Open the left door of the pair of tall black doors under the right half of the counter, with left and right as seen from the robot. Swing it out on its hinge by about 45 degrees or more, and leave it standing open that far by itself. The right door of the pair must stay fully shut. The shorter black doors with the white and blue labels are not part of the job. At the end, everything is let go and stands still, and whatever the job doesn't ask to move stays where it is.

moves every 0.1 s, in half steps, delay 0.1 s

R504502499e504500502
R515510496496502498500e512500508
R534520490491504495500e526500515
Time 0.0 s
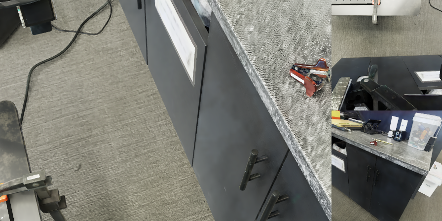C559 R462600345494600504465494594088e376499270

R560532484485506492500e545502525
R584546479478508487500e566504536
R605558479476510484500e587508545
R621572482475510482500e606514549
R632582486475510482500e623522553
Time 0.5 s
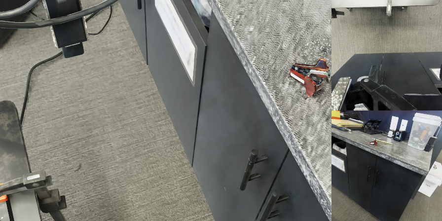C559 R472606340501600494468506594088e384500273

R642594488475510479500e636532553
R648606490476510478500e648544548
R652618495481508477500e655556542
R650628502488506479500e662570531
R645638509493504480500e666582520
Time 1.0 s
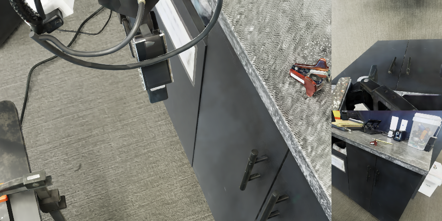C559 R496625335514596477474526593088e406505281

R638646515500504479500e662596510
R629654523506502479500e658608498
R617660527511502483500e650618489
R602662532517502483500e641628478
R591660534521504485500e629634470
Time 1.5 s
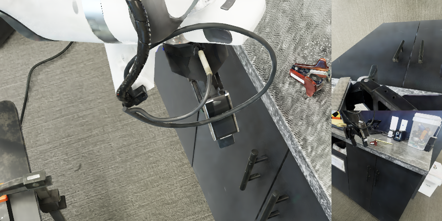C559 R518652335527593476477530593088e432521282

R578656537525504487500e617638462
R565650537529506488500e602640456
R552640537532506491500e586638454
R541630536533506493500e572632452
R533616533532508494500e557626452
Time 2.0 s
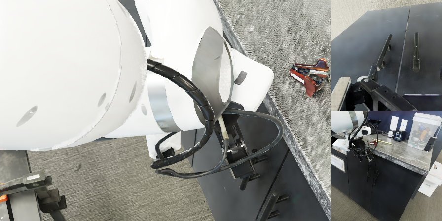C559 R528678338534593486480521596088e450542277

R526602531532508494500e546614456
R519586529527508495500e535602460
R515568524525506495500e524586467
R512550521520506496500e517568473
R513530518516504497500e512548480
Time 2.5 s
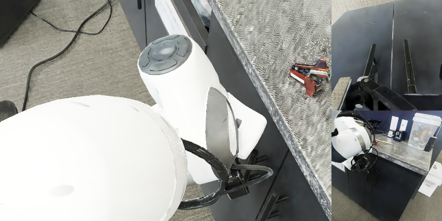C559 R530699342536593501483505598088e458561270

R512512514510504497500e507528486
R512500511506502498500
R511494509
R509492505
R508494504
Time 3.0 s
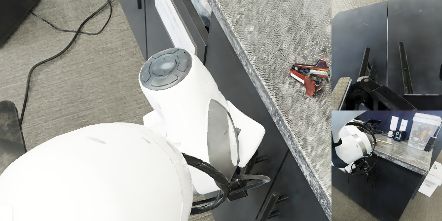C559 R531702343536593505485501599088e460566268

R506498500
hold
hold
hold
hold
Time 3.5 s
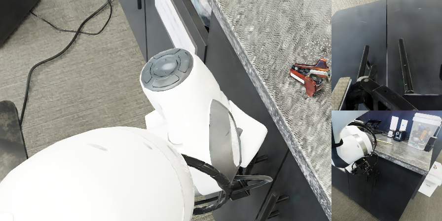C559 R531702344537593505485500599088e460567268

hold
hold
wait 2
R511498501500500500460
R521498503500500500460
R529500504500500500460
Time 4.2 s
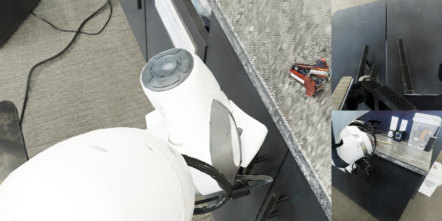C559 R532701344537593506485500599080e460567268

R532502507498500501460
R524506506500498503460
R515506506498498504460
R507508505498498504460
R503506503498498504462
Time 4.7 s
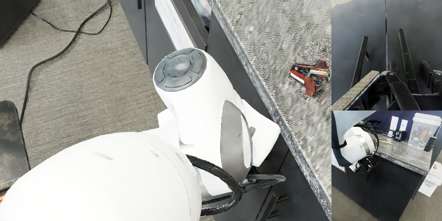C559 R537701344539592506486499599033e460569268

R500506503498498504471
R498504501498498504481
R493504498497502503486
R489504496497504503486
R474504493497512503486
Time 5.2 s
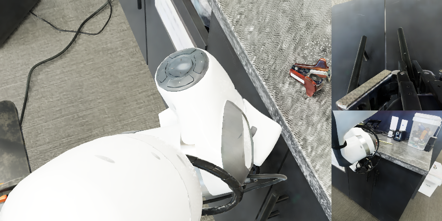C559 R537701345538592507485499599014e460570268

R458504491497518503490
R433504486497530503490
R413504484497538503490
R393504485497544503490
R380504488497548503490
R394504492497540503490
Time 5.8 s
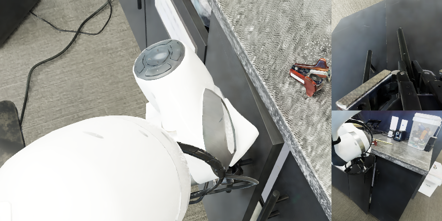C559 R529701343538592500503499600014e459565269

R392504499497542503490
R390504503498544501490
R404504504498538501490
R401504510498540501490
R398504515501544502490
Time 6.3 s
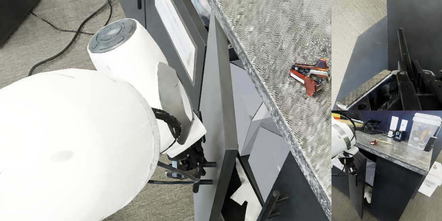C559 R513701343537593490527500596014e458559273

R411504515501538502490
R406504522501542502490
R403504527501546502490
R416504524501540502490
R414504531501542502490
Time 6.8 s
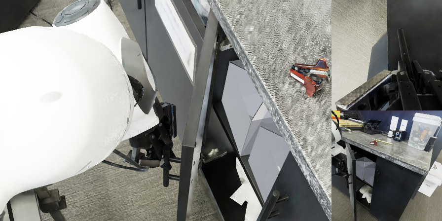C559 R498701346533592482548500588014e456556278

R416504534501542502490
R426504530501540502490
R432504531501538502490
R443504529501534502490
R452504524498530501490
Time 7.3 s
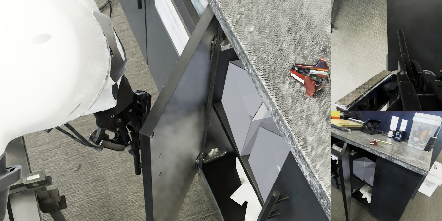C559 R485701353529593475566500575014e455556285

R464504517498526501490
R472504513498524501490
R476504509498520501490
R481504508498520501490
R482504507498520501490
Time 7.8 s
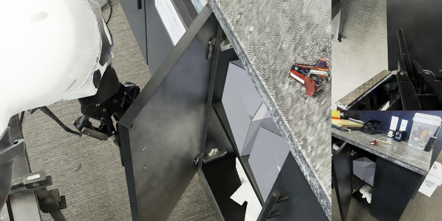C559 R479701357526593473573500568014e454557289

R484504506498518501490
R484506506498518501490
R485506504498518501490
R488506502498516501490e494500518
R493506498497512500490e494500515
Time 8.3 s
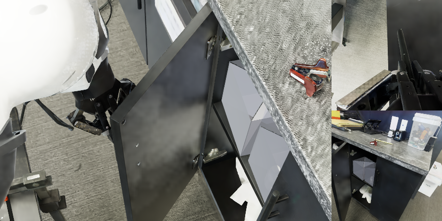C559 R476701359524593472577500564014e454558290

R496506495497510500490
R499504493497508500490
R501506492497508500490
R501506492497508500490
R501504492497508500490
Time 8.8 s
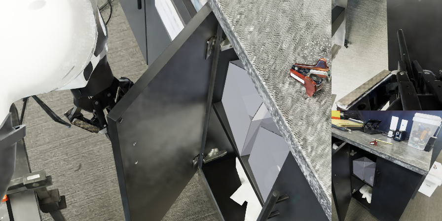C559 R475701360523593471579500562014e454558291

R502504490497506500490
R502504490
R502504490499504498540
R502504493499502498540
R500504497499502498540
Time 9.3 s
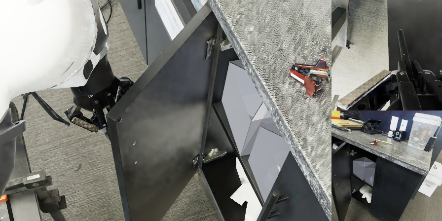C559 R475701359522593470580500560019e453558292

R495502509500498500540
R484498531500496500540
R476496546500496500540
R472494554498496501538
R472494557498496501529
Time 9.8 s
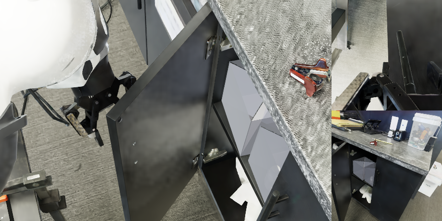C559 R474702361522593470582500558063e453559294

R476494552498496501520e484504540
R481494539500496503511e486500530
R486496530
R491496526
R491496523501494502500
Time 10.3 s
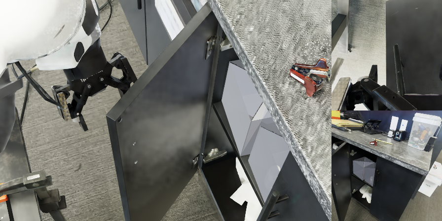C559 R471702368522593469582500558088e451561300

R489496525501494502500
R487496522500494503500
R487496522500494503500e487496522
R487496522498494501500e485494523
R490496519498494501500
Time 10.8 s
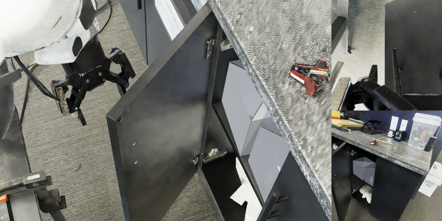C559 R470702371522593469582500557088e450561302

R493492516501492502500
R496492511501492502500
R498492507501494502500
R497492505501494502500
R495492507501494502500
R495492507501494502500
R495492507501494502500
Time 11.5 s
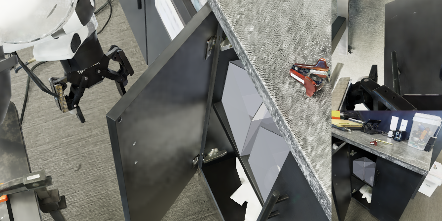C559 R469703373522592469582500558088e449561305

R498492504
R498492501
R499494498
R497496497
R496498495
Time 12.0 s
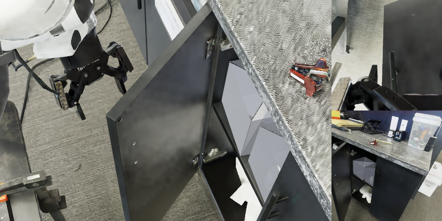C559 R469702374523593470580500560088e448561305

R497500497
hold
hold
hold
hold
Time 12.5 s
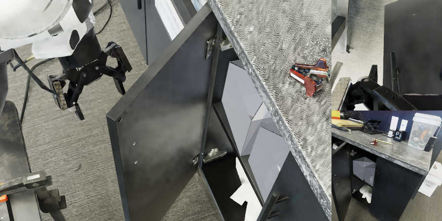C559 R469701374523593470580500560088e448560305

hold
hold
hold
hold
hold
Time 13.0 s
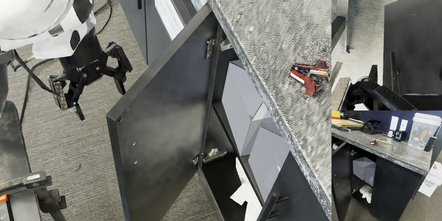C559 R469701374523593470580500560088e448560305

hold
hold
hold
hold
hold
